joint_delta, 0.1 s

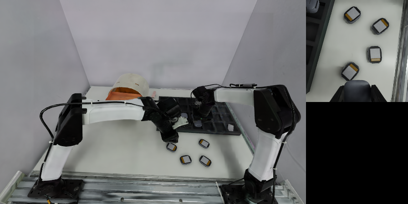R joints 22 109 76 -48 4 22, 362 -267 63, 17 0 -99, 2 100 0, 43. L joints -66 124 107 -45 9 11, 198 -99 129, 6 -49 -87, -98 -17 3, 40. Camera -174 2 672, 75 1 -66, 2 -100 2

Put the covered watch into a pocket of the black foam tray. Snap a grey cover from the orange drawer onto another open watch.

R495500497503502509494 L468539526544469458496
